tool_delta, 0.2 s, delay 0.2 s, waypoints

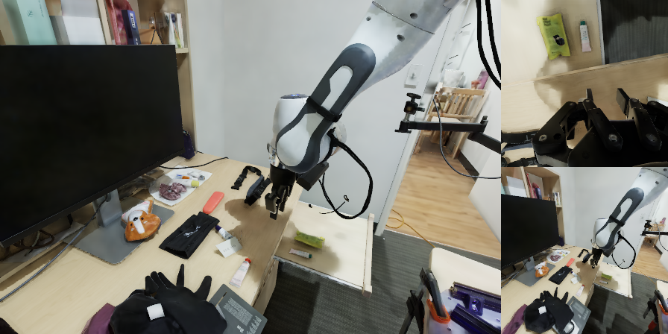R 104 469 616, -1 100 2, -55 1 -83, 42. Camera 550, 2 46 89, 100 -5 0

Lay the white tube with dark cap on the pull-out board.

R450543499498503503501
